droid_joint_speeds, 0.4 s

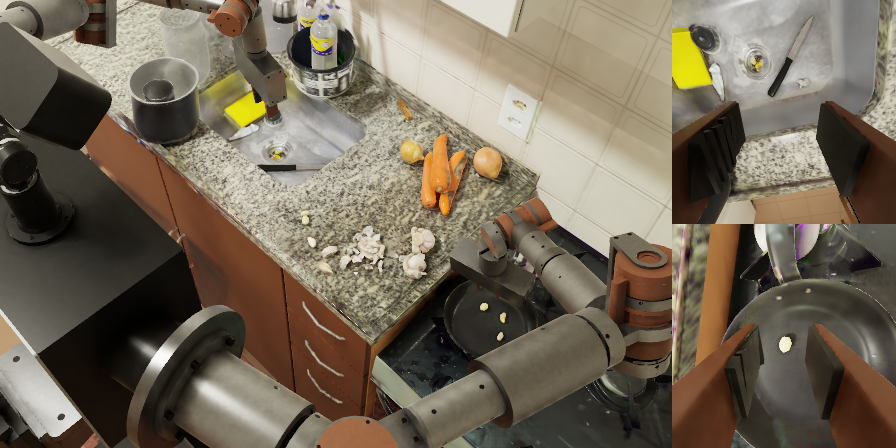R joints -4 61 -20 -77 74 55 59, 558 -280 167, 34 6 -94, 17 -99 0, 28. L joints -146 -53 159 -93 -62 86 -51, 541 342 235, 6 -1 -100, -22 -98 0, 46. Camera -138 -552 1285, 42 42 -80, 71 -71 0

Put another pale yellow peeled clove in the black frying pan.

[0.05, 0.00, 0.01, -0.02, 0.04, 0.05, 0.00, 0.53, 0.00, 0.00, 0.00, 0.00, 0.00, 0.00, 0.00, 0.36]
